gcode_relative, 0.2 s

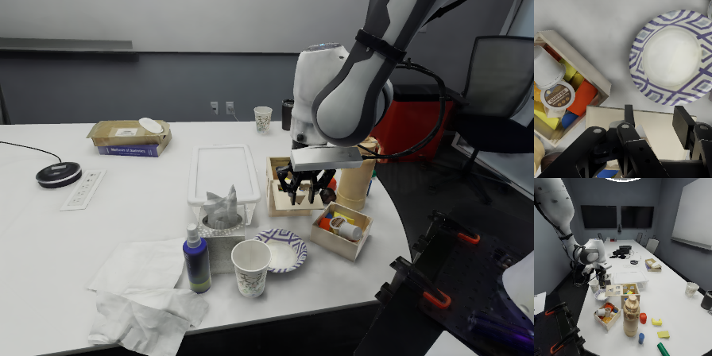R 467 64 176, 0 -1 -100, 60 80 -1, 41. Camera 160 535 605, 56 -62 -56, -72 -69 4

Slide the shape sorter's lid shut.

G91 G1 X-7.6 Y6.8 Z-19.5 A-0.1 B0.3 C-2.3 S40.8
